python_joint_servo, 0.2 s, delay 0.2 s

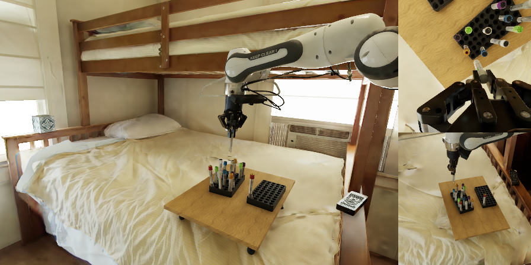R joints -19 38 14 -65 -9 104 15, 735 -134 410, 3 -1 -100, 37 93 0, 16. Camera 194 599 617, 69 -69 -22, -70 -71 3
arm.servo_j([-0.332, 0.655, 0.241, -1.130, -0.164, 1.817, 0.270])
arm.gripper.move(0.016)

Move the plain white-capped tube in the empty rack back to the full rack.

arm.servo_j([-0.306, 0.821, 0.212, -1.059, -0.178, 1.879, 0.390])
arm.gripper.move(0.000)
